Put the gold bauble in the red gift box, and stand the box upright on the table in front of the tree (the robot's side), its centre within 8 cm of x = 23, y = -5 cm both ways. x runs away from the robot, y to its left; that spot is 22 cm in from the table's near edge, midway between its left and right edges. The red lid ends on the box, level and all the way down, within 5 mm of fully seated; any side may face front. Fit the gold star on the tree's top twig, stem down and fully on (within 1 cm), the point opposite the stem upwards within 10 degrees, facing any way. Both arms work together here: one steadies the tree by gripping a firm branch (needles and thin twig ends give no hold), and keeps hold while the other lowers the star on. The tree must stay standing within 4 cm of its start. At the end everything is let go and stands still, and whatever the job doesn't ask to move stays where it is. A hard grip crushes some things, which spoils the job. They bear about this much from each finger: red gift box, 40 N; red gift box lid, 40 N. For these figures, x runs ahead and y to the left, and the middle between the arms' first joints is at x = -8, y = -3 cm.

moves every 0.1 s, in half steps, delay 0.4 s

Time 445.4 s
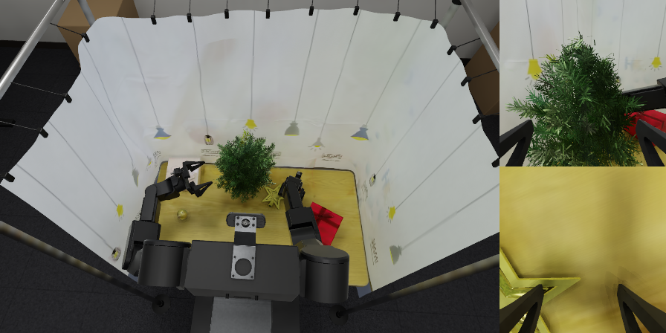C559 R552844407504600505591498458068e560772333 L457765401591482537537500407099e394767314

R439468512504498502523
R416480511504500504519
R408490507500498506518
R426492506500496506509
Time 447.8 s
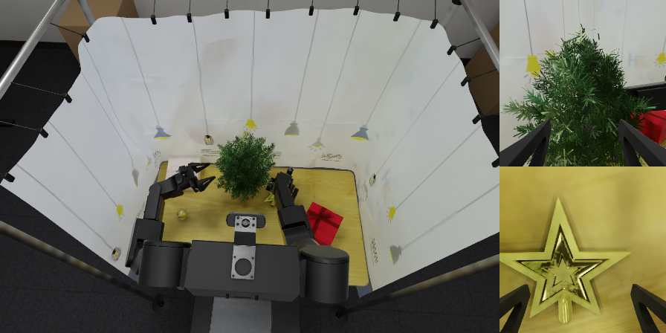C559 R538838409502600507590501457097e553772334 L463766405591484537538501407055e397768317

R500510500 L535500510
R498510498 L530500506
R500506500 L520500505
R498504498 L516500501
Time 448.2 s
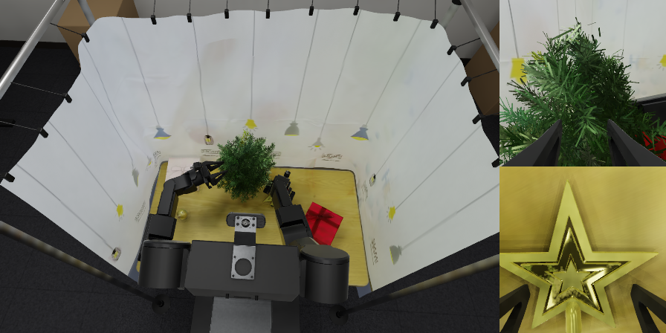C559 R535843409499600506590504457097e551772335 L475766408592483536537501407043e405771322

L512500499
L512500499
L510500499
L506500502
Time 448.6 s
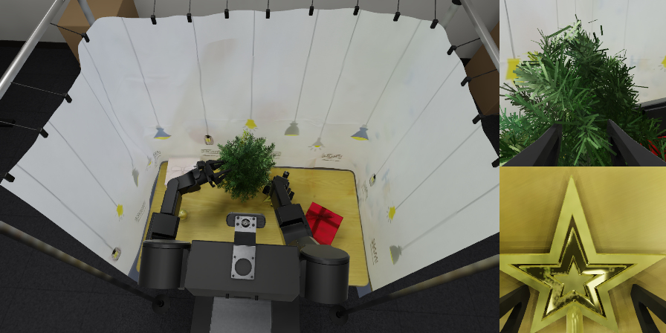C559 R535845409500600506590502457097e551771336 L478766410591482536537500407043e407772324

hold
hold
hold
hold
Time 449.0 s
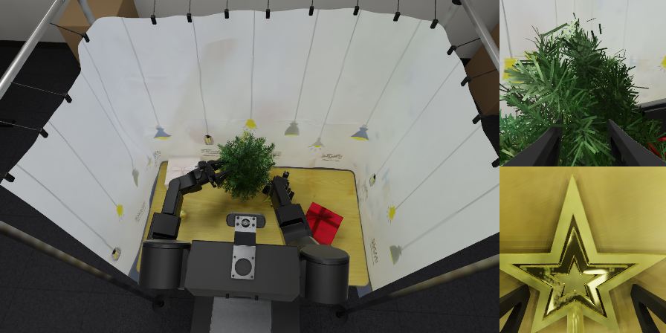C559 R534845409500600506590503457097e551771336 L479766410592482536537500407043e408772324

R500500500500500500494 L500500498500500500494
R500500500500500500494 L500500500500500500494
R500500500500500500489 L500500498500500500489
R500500500500500500489 L500500498500500500489
R500500500500500500489 L500500498500500500489
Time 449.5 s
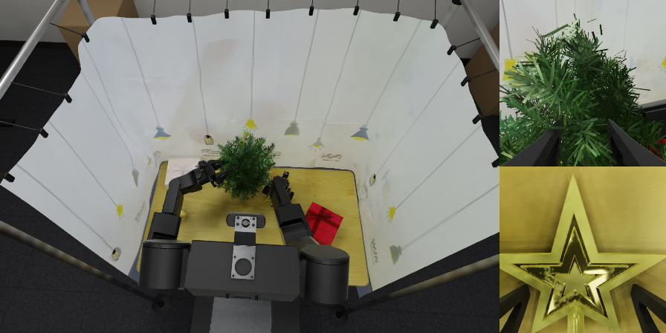C559 R534845409499600506590503457097e551771336 L479766410591482536537500407042e408772324

R500500500500500500489 L500500498500502500489
R500500500500500500489 L500500500500500500489
R500500500500500500489 L498500500500500500490
R500500500500500500489 L500500498500502500492
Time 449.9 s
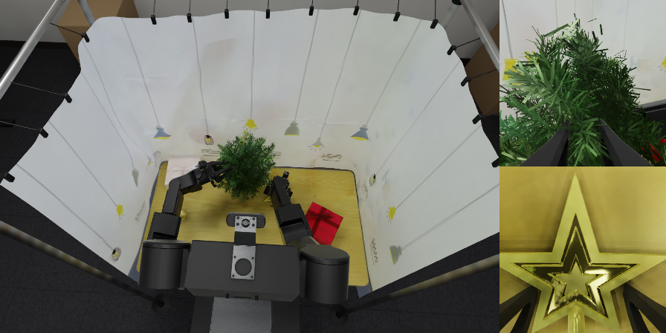C559 R534845409499600506590503457079e551771336 L479766410591482536537500407024e408772324

R500500500500500500494 L500500500500500500492
R500500500500500500494 L500500500500500500493
R500500500500500500494 L500500500500500500494
R500500500498500500504 L500500500500500500495
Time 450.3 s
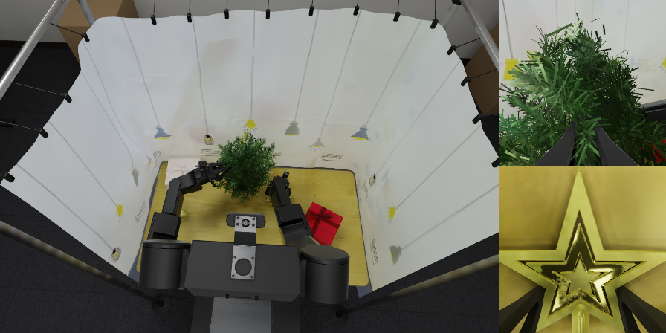C559 R534845409499600506590503457069e551771336 L479766410591482536537500407014e408772324

L500500500500500500504
R504486500
R506472498500500500500
R532456502510500493500
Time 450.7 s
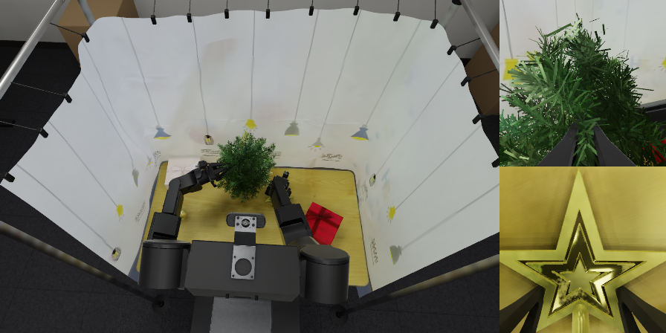C559 R534845409499600506590503457069e551771336 L479766410591482536537500407012e408772324

R558448501517498489500
R584440491521500485500
R597430488523500483500
R573400486539490484500
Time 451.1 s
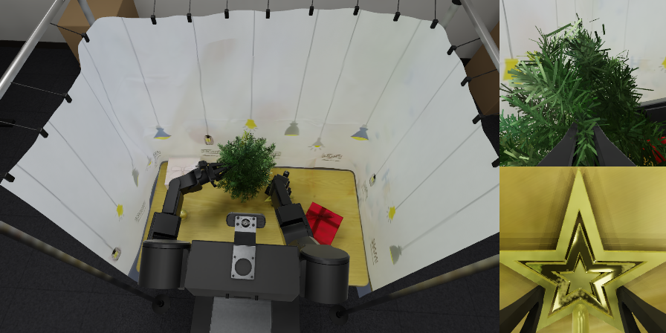C559 R535840408499600505590503456069e554772334 L479766410591482536537500407012e408772324

R553372481551482481500
R512364469555474485500e568516400
R488364469557470487500e559508408
R478366469557468489500
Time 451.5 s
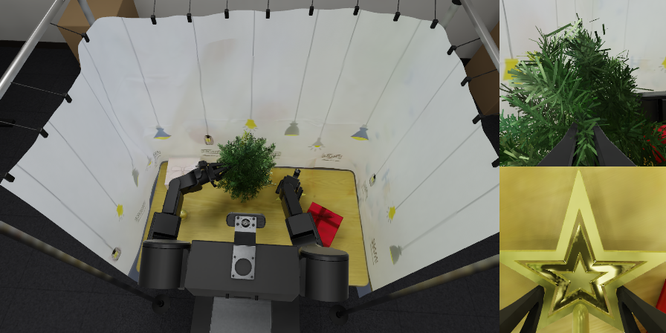C559 R552828406509598520591501458069e564776322 L479766410591482536537500407012e408772324

R480368463555470489500
R478370463553470489500
R474368465554468491500
R462370472552466495500
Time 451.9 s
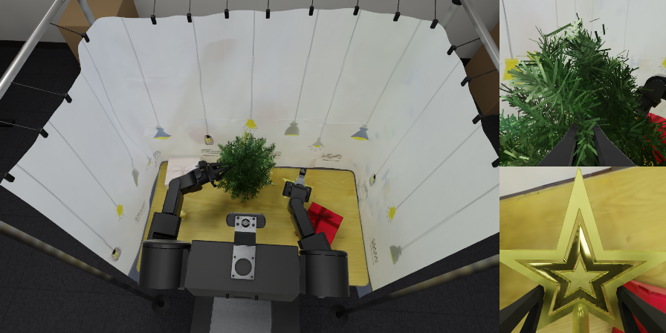C559 R552804401510582556597505476069e576778305 L479766410591482536537500407012e408772324

R455374477550466499500
R441376485548464503500e525488487
R433378490544462507500
R440388495541466508500
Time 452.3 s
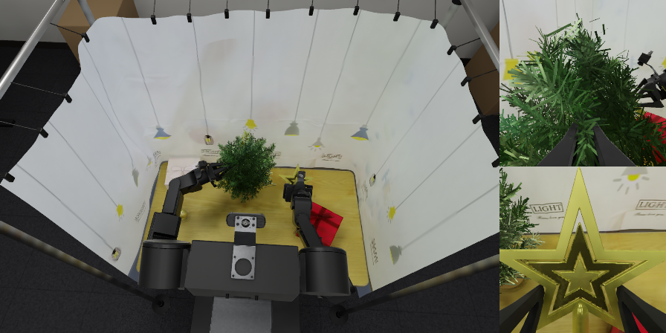C559 R547780396499555583600503500069e584776294 L479766410591482536537500407012e408772324

R452392501538470506500
R462416502530478504500
R472440500522484503500
R478464497512488501500
